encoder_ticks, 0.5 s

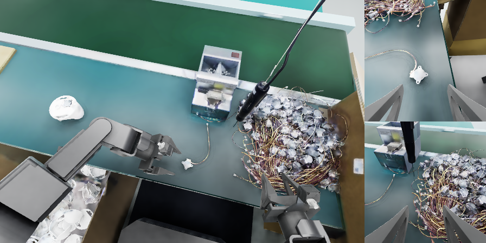R joints 4 15 8 -108 -14 3 37, 428 -183 134, 87 23 -43, 26 -97 0, 48. L joints 36 -24 -41 61 15 -71 -11, 424 77 51, -4 -79 -61, -100 4 2, 63. Camera 319 25 619, 39 10 -92, 23 -97 0
2091,2215,2140,814,1884,2077,2473,48,2453,1774,1584,2747,2216,1239,1920,63

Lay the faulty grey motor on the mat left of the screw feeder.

2091,2215,2140,814,1884,2077,2473,49,2488,1790,1527,2722,2198,1257,1963,63
